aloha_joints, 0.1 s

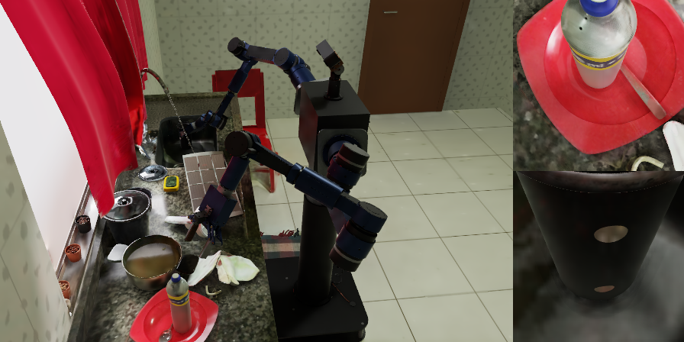R joints -45 32 -80 -151 -59 -47, 537 -762 112, 36 -66 -66, -88 -48 1, 73. L joints -26 -10 -116 99 -90 118, 472 546 482, 49 29 -82, 50 -87 -1, 74. Torso joints 178. Base. Camera 404 1464 1360, -9 -82 -56, -99 11 0
[-0.452, -0.182, -2.027, 1.728, -1.569, 2.053, 0.98, -0.785, 0.551, -1.392, -2.633, -1.032, -0.825, 0.97, 0.178, 0.000, 0.000, 0.000]

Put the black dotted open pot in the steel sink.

[-0.452, -0.182, -2.027, 1.728, -1.569, 2.053, 0.99, -0.754, 0.410, -1.602, -2.660, -1.063, -0.839, 1.00, 0.178, 0.000, 0.000, 0.000]
